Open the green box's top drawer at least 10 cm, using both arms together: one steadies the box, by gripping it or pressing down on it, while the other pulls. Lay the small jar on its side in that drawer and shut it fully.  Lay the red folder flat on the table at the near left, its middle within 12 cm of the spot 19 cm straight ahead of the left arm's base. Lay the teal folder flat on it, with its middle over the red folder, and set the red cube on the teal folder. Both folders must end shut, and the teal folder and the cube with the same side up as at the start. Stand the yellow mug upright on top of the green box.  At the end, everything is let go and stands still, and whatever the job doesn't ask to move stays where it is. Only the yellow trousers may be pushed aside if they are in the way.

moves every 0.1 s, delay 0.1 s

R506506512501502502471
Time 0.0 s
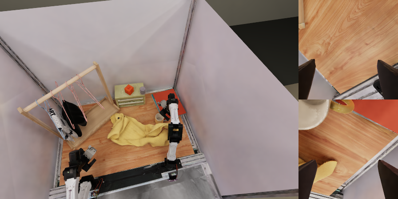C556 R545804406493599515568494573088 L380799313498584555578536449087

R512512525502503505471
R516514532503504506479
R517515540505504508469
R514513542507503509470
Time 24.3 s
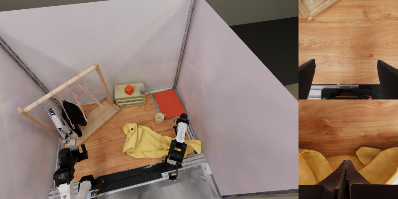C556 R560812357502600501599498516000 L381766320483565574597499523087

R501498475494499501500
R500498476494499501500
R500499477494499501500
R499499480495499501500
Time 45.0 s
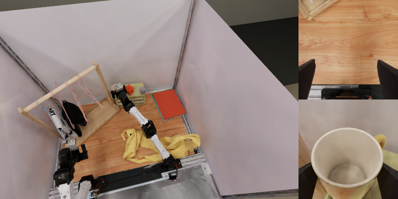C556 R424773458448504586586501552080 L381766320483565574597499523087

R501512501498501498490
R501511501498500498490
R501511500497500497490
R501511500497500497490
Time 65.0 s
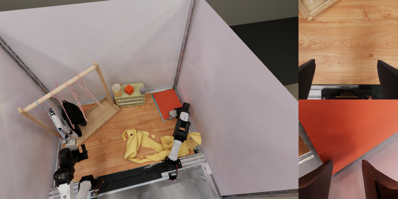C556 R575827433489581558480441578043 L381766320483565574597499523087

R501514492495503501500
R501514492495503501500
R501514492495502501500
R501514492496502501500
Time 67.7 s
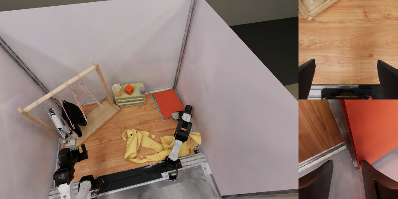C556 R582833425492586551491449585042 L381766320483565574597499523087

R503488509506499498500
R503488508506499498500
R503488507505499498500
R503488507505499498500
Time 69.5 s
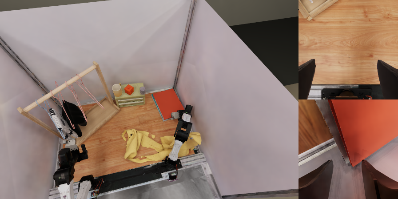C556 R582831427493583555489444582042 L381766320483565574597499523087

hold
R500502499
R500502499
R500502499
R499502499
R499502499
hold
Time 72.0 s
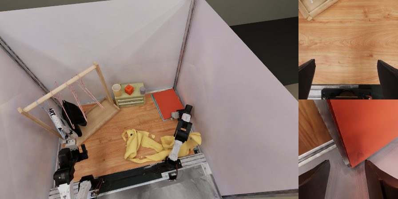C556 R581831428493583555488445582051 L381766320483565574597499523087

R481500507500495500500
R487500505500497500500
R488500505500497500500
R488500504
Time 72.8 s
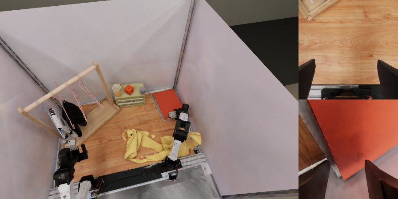C556 R574831430489583554484445582051 L381766320483565574597499523087

R492500503
R494500503
R496500502
R496500502
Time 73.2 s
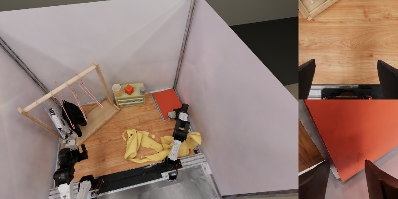C556 R573831430489583554483445582051 L381766320483565574597499523087

R496500502
R496500502
R497500502
hold
hold
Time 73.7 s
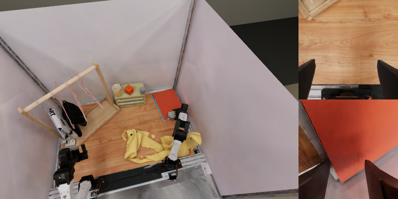C556 R573831430489583554482444581051 L381766320483565574597499523087

hold
R497500501500499500500
R494500501
R492500502500498500500
R490500503
R489500503500497501500
R487500503500497501500
R487500503500496502500
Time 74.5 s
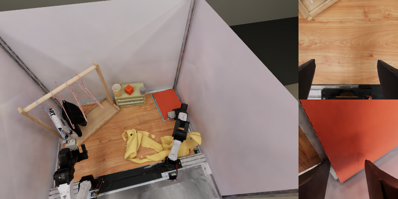C556 R573831431490584554482445582051 L381766320483565574597499523087

R488500503501496502500
R488500503501496502500
R488500503501496503500
R488500503501496503500
R488500503501496503500
R488500503501497502500
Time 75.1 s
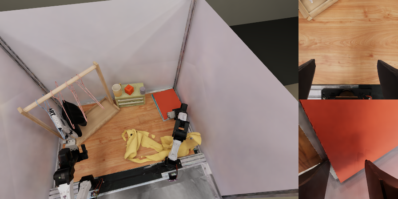C556 R572831431491584554481445582051 L381766320483565574597499523087

R489500502500497503500
R490501501500498503500
R496502499
R504502498
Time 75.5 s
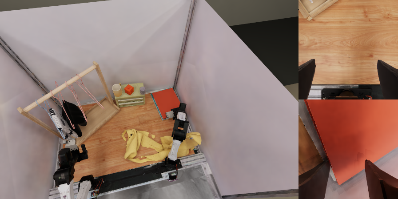C556 R568830432487583555478444580051 L381766320483565574597499523087

R508502497
R508502497
R508502497
R508502497
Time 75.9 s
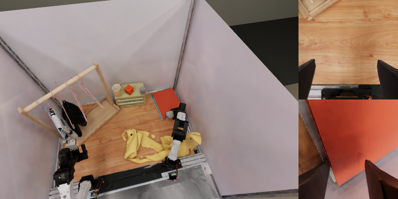C556 R567830432486582555478443580051 L381766320483565574597499523087

R507502497
R506502497
R505502498
R505502498
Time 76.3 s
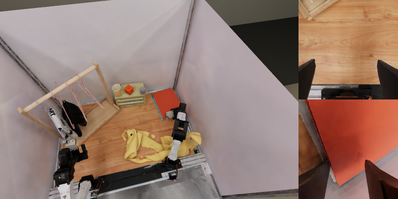C556 R567830432485582555479443580051 L381766320483565574597499523087

R503499501501502499500
R502495505503502499500
R501492508505502500500
R501489510507501500500
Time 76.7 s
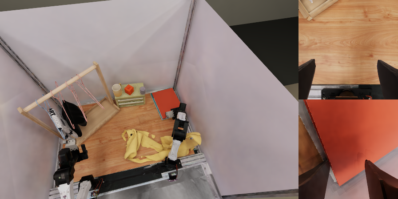C556 R567830432485582555481443580051 L381766320483565574597499523087

R500486512509501500500
R499483515510500500500
R498480516512500500500
R498477517513499500500
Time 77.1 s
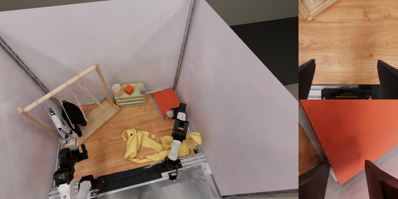C556 R568830433486581556484442580051 L381766320483565574597499523087

R497475518515499500500
R497472519516499500500
R496469520517498500500
R496466521518498500500
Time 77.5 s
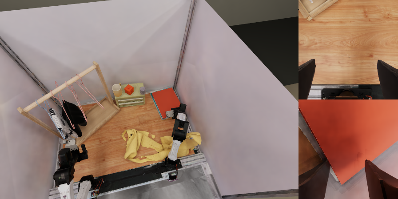C556 R568830433486579560487439578051 L381766320483565574597499523087

R495464522519498500500
R495462523520498500500
R495460524521497500500
R495458525522497500500
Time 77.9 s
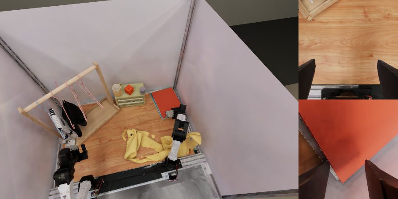C556 R568829434486575564490434575051 L381766320483565574597499523087

R495458525523497499494
R495457525523497499494
R495458525523497499495
R495461524522497499500
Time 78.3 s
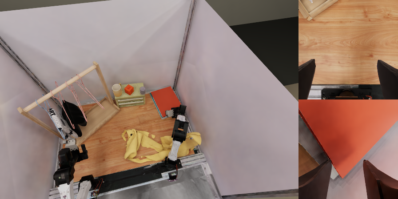C556 R567826437485568571491427568046 L381766320483565574597499523087

R495464522521497499500
R495469519519497499500
R495474516518498500500
R495477515517498500500
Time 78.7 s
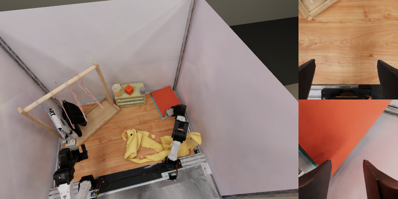C556 R567822441483558579492419558046 L381766320483565574597499523087

R495480514516498500500
R495483514516499500500
R495487514515499500492
R495492513515499500492
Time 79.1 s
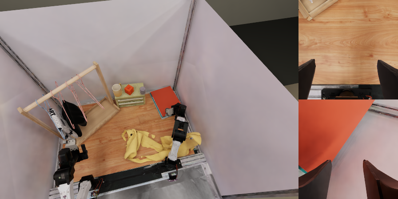C556 R566817444482547586493412547044 L381766320483565574597499523087

R494495512514499500486
R493495512514499500491
R493493512515499500494
R492490513515499500500
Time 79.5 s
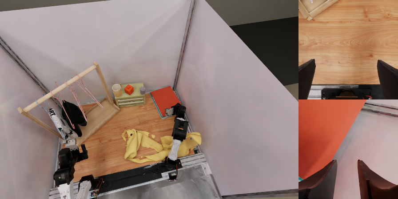C556 R566818446482541590495409541030 L381766320483565574597499523087

R492491510513499500500
R492491508510498499500
R493492506508498499500
R493495504505498498500
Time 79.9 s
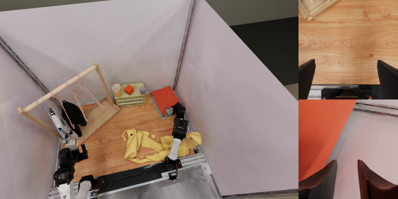C556 R566817448482533593496406533030 L381766320483565574597499523087

R493497503504499498500
R494498503504499498500
R495499503503499498500
R497500502
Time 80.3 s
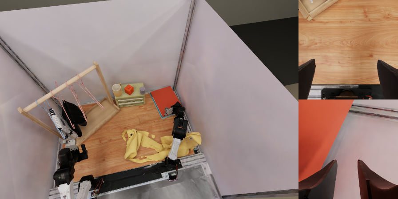C556 R564816448481531593496405530030 L381766320483565574597499523087

hold
hold
hold
hold
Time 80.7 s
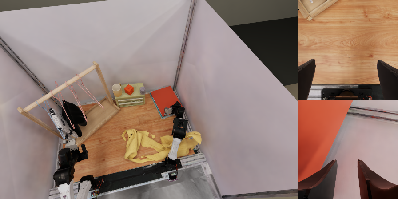C556 R564816449480529594495404529030 L381766320483565574597499523087

hold
hold
hold
R497501492492500498495
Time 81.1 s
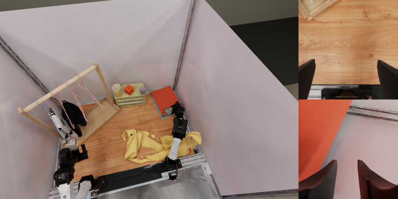C556 R564816449481529594494404529030 L381766320483565574597499523087

R493502485484500497495
R490501478477500495493
R488492474475499494500
R489487474474499493489
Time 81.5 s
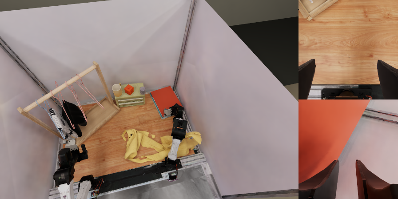C556 R561819444482546587491411545023 L381766320483565574597499523087

R491490474473500493491
R492495473472500493493
R493499469470500494500
R494500468470500494500
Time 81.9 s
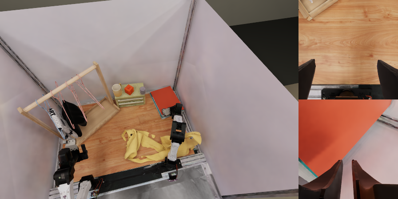C556 R558818439484564575485423562014 L381766320483565574597499523087

R495497468470501494500
R496497467470501493500
R496500466469501493500
R498506465468501493494
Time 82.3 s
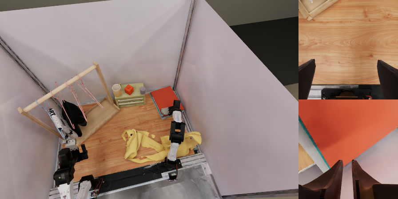C556 R556817434489581557481442579014 L381766320483565574597499523087

R499514463466501494494
R500517460465501494489
R500514460465501494494
R499511462468501494500
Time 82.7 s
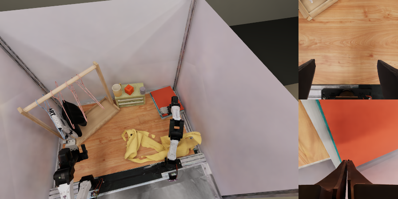C556 R555820430495594534478465591001 L381766320483565574597499523087

R499510464471501495500
R499512466475501496500
R500513470479501497500
R501513477485501498500
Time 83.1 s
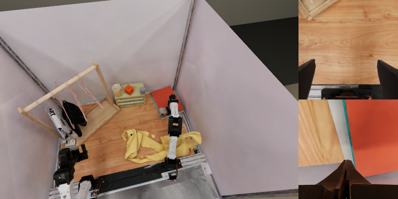C556 R555824425500599513476487596000 L381766320483565574597499523087

R501511483490502499500
R500509486493502500500
R500505488494502500500
R500507488494502500500
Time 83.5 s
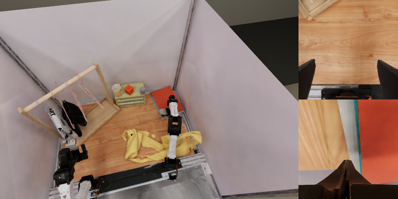C556 R555828423501600507476493597000 L381766320483565574597499523087

R499510488494502500500
R499511489494502500500
R499512489495502501500
R500511489495502501500
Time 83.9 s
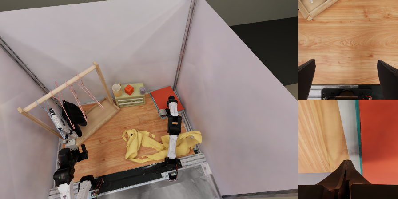C556 R555830423502600506475494597000 L381766320483565574597499523087

R500508489495502501500
R500505490495502501500
R500503490495502501500
R500502489495502501500
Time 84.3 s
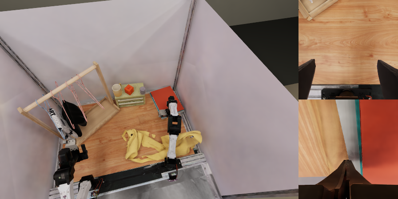C556 R555831423502600506475494597000 L381766320483565574597499523087

R500501489495502501500
R500501489495502501500
R500501490496502501500
R500501492496502501500
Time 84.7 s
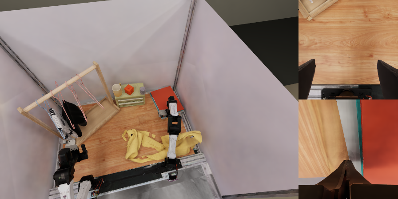C556 R555832422502600505476495597000 L381766320483565574597499523087

R500500494497501500500
R500500496
hold
R500498501
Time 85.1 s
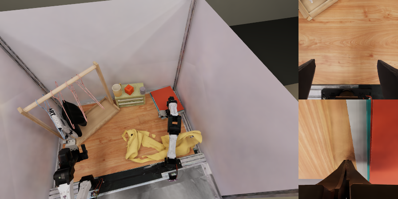C556 R555832420502600502477499597000 L381766320483565574597499523087

R500498502
R500498503
R500498503
R500498503
R500498503
R500498502
R500498502
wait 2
R501498507503500500500
R501498513506500500500
R501498518508500500500
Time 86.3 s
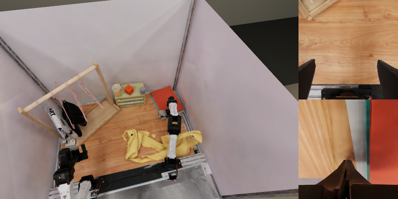C556 R555832421502600502477498597000 L381766320483565574597499523087

R501498521510500500500
R500497522510500500500
R499497522510499500500
R495497519509499500500
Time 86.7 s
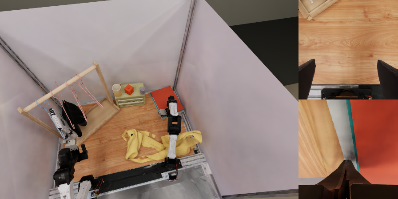C556 R555832425502600509477492597000 L381766320483565574597499523087

R492497518508498500500
R487497515507497500500
R483497514506496500500
R478498513505495501500
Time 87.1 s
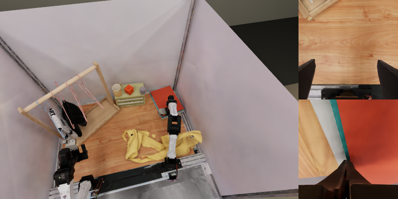C556 R554831428503599514476487596000 L381766320483565574597499523087

R476498512505494501500
R475498512505494501500
R474498512505493501500
R473498512505493501500
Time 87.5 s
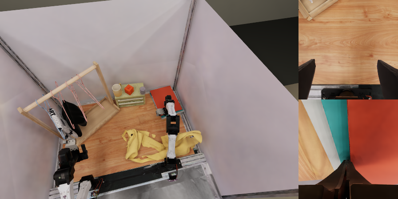C556 R549831428502599513472488595000 L381766320483565574597499523087

R473498512505493502500
R474498511505493502500
R475498511505494502500
R476499509505494502500
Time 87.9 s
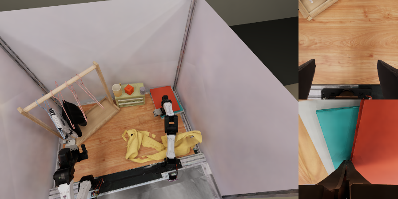C556 R542831429502599514467488594000 L381766320483565574597499523087

R477499508504494502500
R481500503502495502500
R483501500500495502500
R485501499500495502500
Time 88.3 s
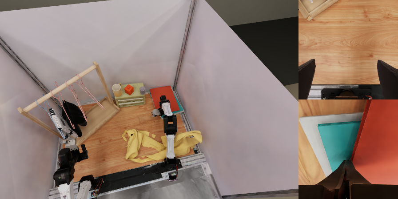C556 R539831428502599513465489593000 L381766320483565574597499523087

R489501497499496502500
R492502494498496502500
R494502492497497501500
R495502489496497501500
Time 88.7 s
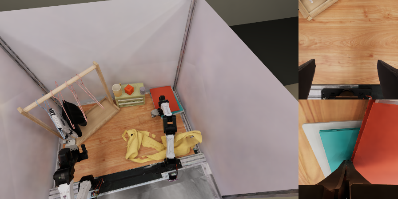C556 R537831428502599512464489593000 L381766320483565574597499523087

R495503487494497501500
R495502488495497501500
R496502490496497501500
R495502493497497502500
R495502494498497502500
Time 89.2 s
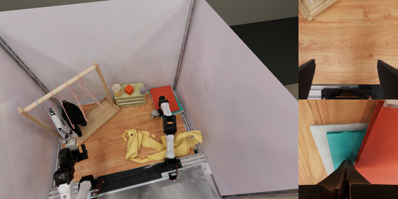C556 R537831426502600509464492593000 L381766320483565574597499523087

R495501495498498502500
R495501495498498501500
R496501495
R497501496
